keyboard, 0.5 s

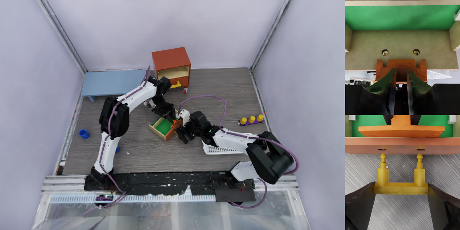R 52 878 411, -57 67 47, 63 0 78, 67. L -10 843 462, 30 92 -24, 63 -1 78, 16. Camera 929, -1 86 51, 100 1 0

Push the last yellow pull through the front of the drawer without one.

R> a3 r1 w3 x41 L> x16
